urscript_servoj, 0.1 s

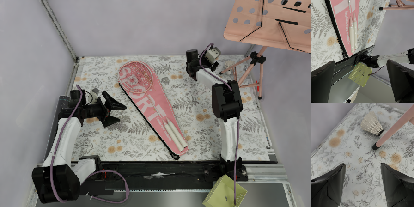R joints 15 131 100 -7 64 41, 569 -290 124, 58 -77 -27, -81 -57 -12, 57. L joints 6 60 45 -40 49 -44, 228 185 187, 45 -71 -54, 31 -44 84, 86. Camera -175 -1 955, 51 3 -86, 1 -100 -3
servoj([0.2668, 2.2840, 1.7539, -0.1200, 1.1257, 0.7102]) # right
rq_move(88) # right
servoj([0.0984, 1.0488, 0.7857, -0.7007, 0.8524, -0.7750]) # left
rq_move(3) # left

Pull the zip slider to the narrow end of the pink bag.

servoj([0.2946, 2.2003, 1.7316, -0.3061, 1.0304, 0.7431]) # right
rq_move(42) # right
